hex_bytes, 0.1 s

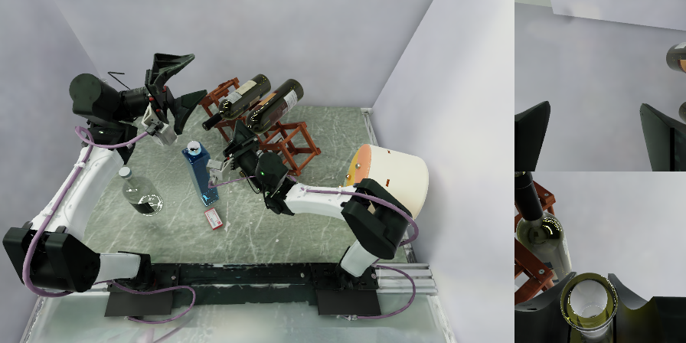R -36 566 488, -61 -14 78, 5 -99 -14, 26. L -120 374 459, 97 -16 17, 16 99 -2, 86. Camera 854, 3 85 52, 100 -4 0

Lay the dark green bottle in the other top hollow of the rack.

7E67C47EE7F3804816FFF800800800800800800000
